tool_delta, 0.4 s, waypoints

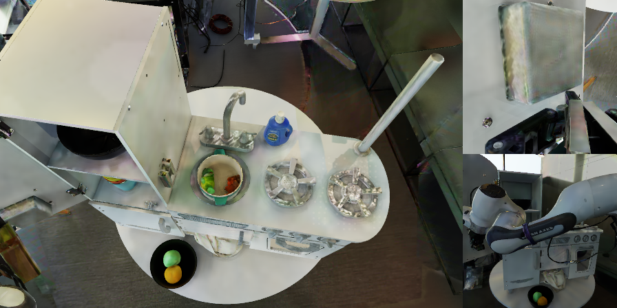R -561 761 160, -27 70 66, 27 71 -65, 0. Camera 1210, 0 89 45, 100 0 0

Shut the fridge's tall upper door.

R517513487501499499500
